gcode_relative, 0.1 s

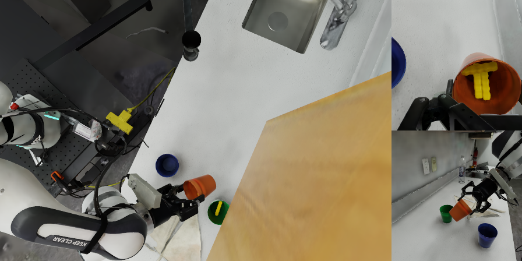R 562 248 142, 35 76 -55, 70 18 70, 79. Camera 480 344 966, -5 5 -100, 74 68 0

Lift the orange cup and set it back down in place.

G91 G1 X-0.1 Y-0.2 Z-0.5 A-2.8 B-4.0 C4.5 S38.8
